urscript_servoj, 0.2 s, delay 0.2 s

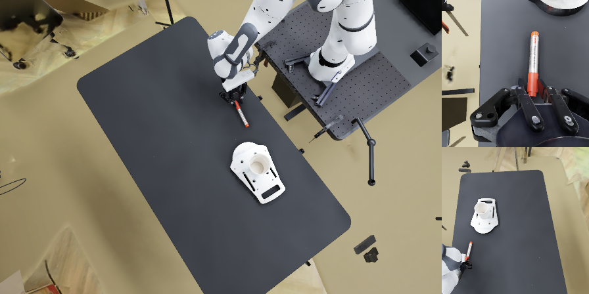R joints -26 26 2 -133 47 135 30, 436 -92 23, 3 56 -83, 100 -8 -2, 31. Camera 802 303 1284, -14 -20 -97, -82 57 0
servoj([-0.4508, 0.4486, 0.0282, -2.3220, 0.8248, 2.3622, 0.5197])
rq_move(164)

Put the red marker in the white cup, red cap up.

servoj([-0.4511, 0.4843, 0.0340, -2.2900, 0.8588, 2.3674, 0.4949])
rq_move(255)
